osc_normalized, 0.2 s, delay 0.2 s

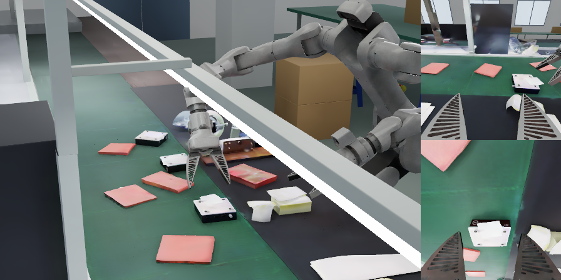R 537 24 74, 5 58 -82, -100 8 0, 119. L 331 263 136, 92 1 -40, 2 -100 1, 119. Camera 1116 1653 832, -32 -89 -33, -94 34 0

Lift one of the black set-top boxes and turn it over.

[0.017, 0.000, 0.004, 0.002, -0.006, -0.002, -0.98, 0.000, 0.000, 0.000, 0.000, 0.000, 0.000, -0.99]
